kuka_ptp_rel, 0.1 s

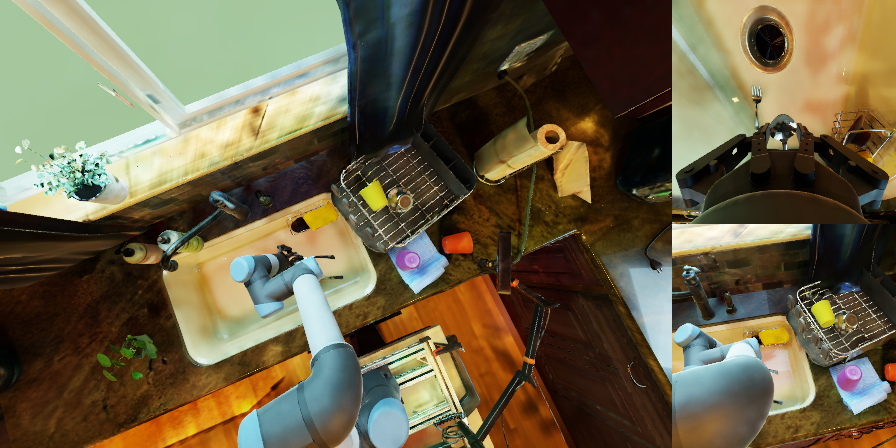R joints -173 -55 108 -134 -114 -69, 534 99 -72, -9 -43 -90, 98 -21 0, 41. Camera 462 -41 1032, 13 -5 -99, -40 -92 0

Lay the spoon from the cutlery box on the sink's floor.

PTP_REL {A1 -0.09, A2 1.77, A3 -0.16, A4 -1.66, A5 -0.01, A6 -0.10}
GRIP(0.8)
